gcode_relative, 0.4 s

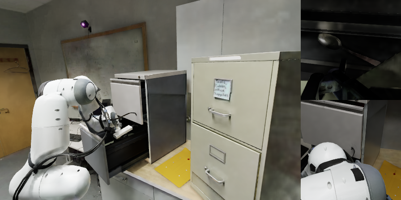R 525 176 149, 7 -27 -96, -97 22 -13, 83. Camera -184 -539 760, 81 53 -24, 54 -84 -5

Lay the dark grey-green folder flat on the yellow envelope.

G91 G1 X9.0 Y0.7 Z17.9 A-0.3 B-3.4 C0.6 S83.2
